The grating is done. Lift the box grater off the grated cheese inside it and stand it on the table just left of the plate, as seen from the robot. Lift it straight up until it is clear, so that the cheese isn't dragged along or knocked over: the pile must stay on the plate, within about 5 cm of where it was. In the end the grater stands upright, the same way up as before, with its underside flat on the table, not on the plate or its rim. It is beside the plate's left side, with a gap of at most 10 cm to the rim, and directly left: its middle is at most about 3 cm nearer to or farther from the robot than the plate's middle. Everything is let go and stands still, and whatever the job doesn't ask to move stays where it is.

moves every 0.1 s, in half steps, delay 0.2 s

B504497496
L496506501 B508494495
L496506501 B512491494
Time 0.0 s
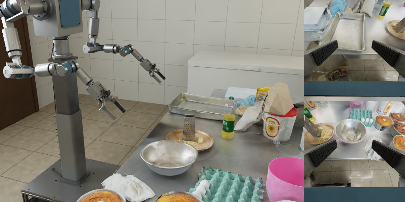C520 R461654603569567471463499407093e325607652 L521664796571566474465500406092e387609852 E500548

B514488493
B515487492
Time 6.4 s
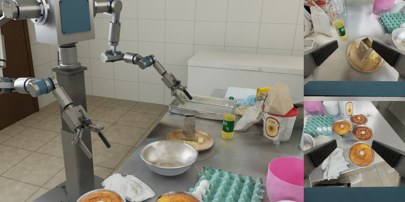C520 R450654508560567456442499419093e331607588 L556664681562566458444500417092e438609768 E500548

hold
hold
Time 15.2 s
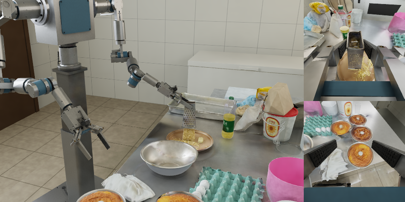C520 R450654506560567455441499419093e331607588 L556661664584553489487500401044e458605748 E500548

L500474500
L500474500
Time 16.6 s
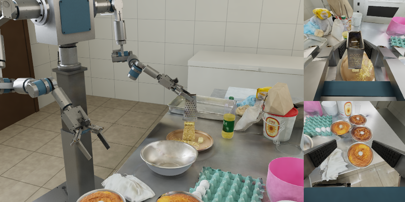C520 R450654506560567455441499419093e331607588 L558651666584553487485500401044e459606752 E500548

L515500524
L516500526500504500490
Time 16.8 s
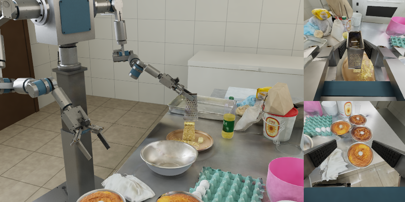C520 R450654506560567455441499419093e331607588 L559651669583553485483500402044e460605756 E500548

L510500515
L510502517500504500490
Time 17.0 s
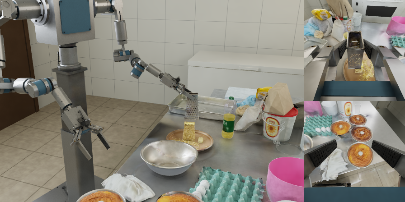C520 R450654506560567455441499419093e331607588 L561651672583553483481500402044e461605760 E500548

L512506521500506500490
L515506524502506499490
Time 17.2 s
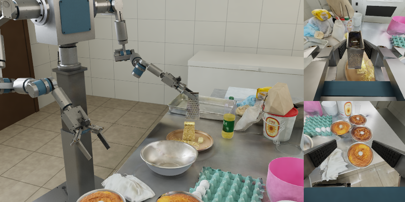C520 R450654506560567455441499419093e331607588 L562651673583553482479499402044e462605763 E500548

L515506524
L516506523500504500490
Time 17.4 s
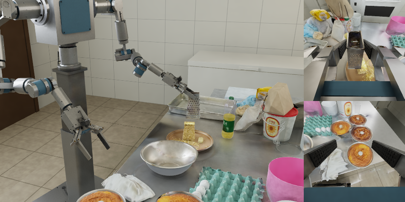C520 R450654506560567455441499419093e330607588 L564652676583553480477500403044e463604767 E500548

L515504521500506500490
L515504524500506500490
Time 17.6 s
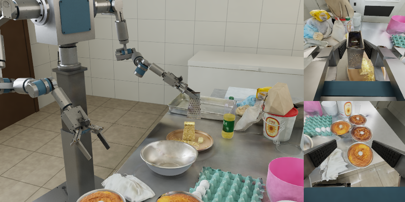C520 R450654506560567455441499419093e330607588 L565652678582553479476500403044e464603770 E500548

L509504516
L508510514500504500490
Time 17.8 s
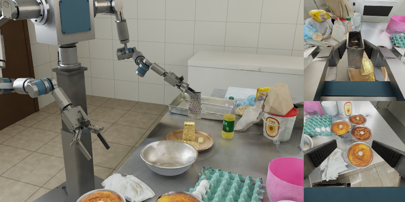C520 R450654506560567455441499419093e330607588 L567653681582553477473500404044e465603773 E500548

L510516515
L511518519500504500490
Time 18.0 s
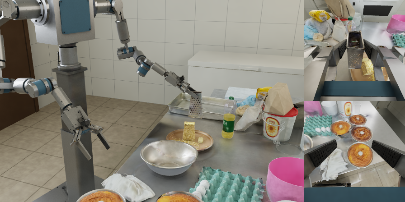C520 R450654506560567455441499419093e330607588 L568653681581553475471500404044e466602776 E500548

L511518519500506500490
L511520519500506500490
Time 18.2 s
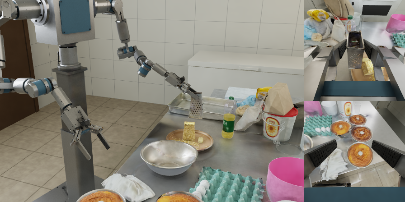C520 R449654506560567455441499419093e330607588 L569655684581553475470500405044e466601778 E500548

L511520519500506500490
L513518518
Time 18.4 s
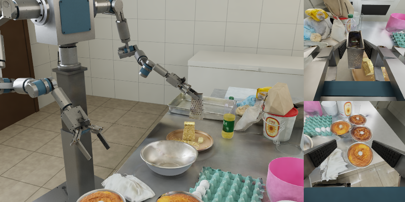C520 R449654506560567455441499419093e330607588 L570657686580553473468500405044e467600781 E500548

L508510511500502500490
L505512511500504500490
